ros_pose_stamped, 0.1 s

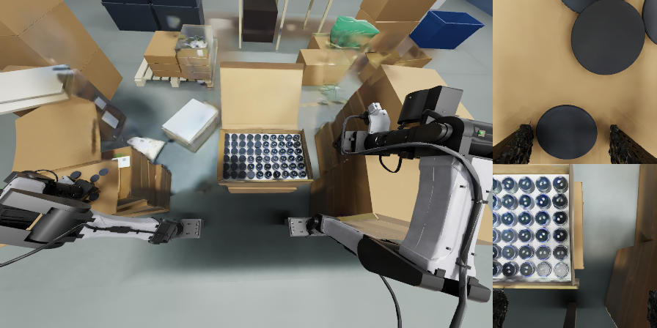R 273 -353 335, 43 3 -90, -1 -100 -4, 94. L 149 698 93, 0 20 -98, 86 -51 -10, 53. Camera 57 -1 752, 34 -1 -94, -2 -100 1
right_pose: {position: {x: 0.2730, y: -0.3527, z: 0.3345}, orientation: {x: -0.975, y: 0.008, z: -0.222, w: 0.017}}
right_gripper: {position: 0.0940}
left_pose: {position: {x: 0.1488, y: 0.6976, z: 0.0926}, orientation: {x: -0.867, y: -0.489, z: -0.051, w: 0.087}}
left_gripper: {position: 0.0529}

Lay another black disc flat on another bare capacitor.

right_pose: {position: {x: 0.2730, y: -0.3525, z: 0.3347}, orientation: {x: -0.975, y: 0.008, z: -0.223, w: 0.017}}
left_pose: {position: {x: 0.1468, y: 0.6978, z: 0.0856}, orientation: {x: -0.868, y: -0.488, z: -0.042, w: 0.080}}
left_gripper: {position: 0.0483}
